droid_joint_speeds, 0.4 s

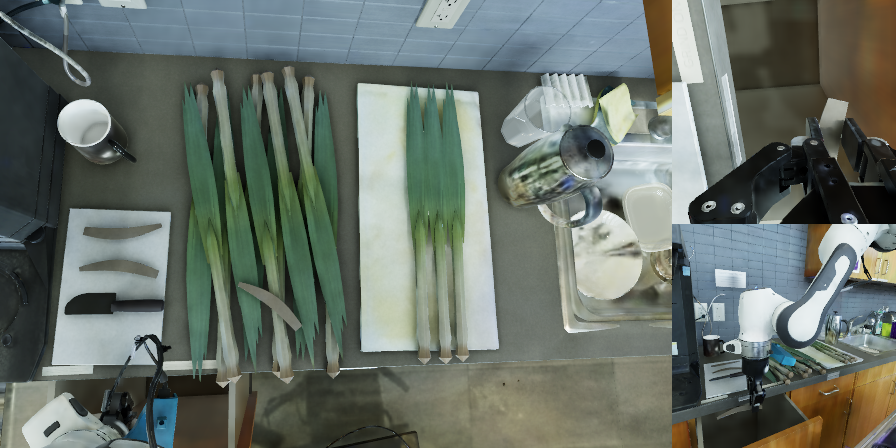R joints 7 19 42 -133 -23 145 -11, 340 398 134, 1 1 -100, -97 23 -1, 22. Camera 489 141 998, 15 -16 -97, -16 -98 14

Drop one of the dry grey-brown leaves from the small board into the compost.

[0.00, 0.00, 0.00, 0.00, 0.00, 0.00, 0.00, 1.00]
